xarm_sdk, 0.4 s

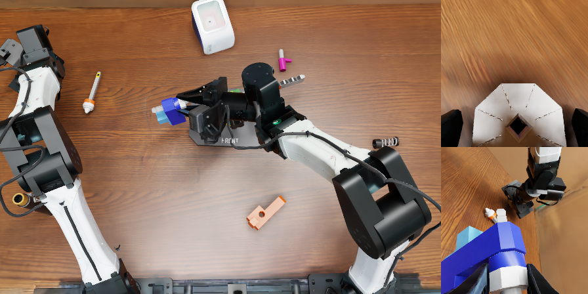R 387 114 172, 23 94 -24, 61 6 79, 28. L 547 529 22, 34 62 -71, 87 -48 -1, 84. Camera 49 44 896, 31 -1 -95, -2 -100 0
right.set_servo_cartesian([387.3, 114.4, 172.1, 107.2, -34.4, 156.6])
right.set_gripper_position(240)
left.set_servo_cartesian([546.6, 529.4, 21.6, -179.5, -44.9, 60.7])
left.set_gripper_position(729)

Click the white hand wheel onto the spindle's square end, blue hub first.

right.set_servo_cartesian([375.8, 121.9, 173.2, 106.8, -34.8, 159.7])
right.set_gripper_position(0)
left.set_servo_cartesian([547.0, 529.0, 21.4, -179.7, -44.8, 60.7])
left.set_gripper_position(191)
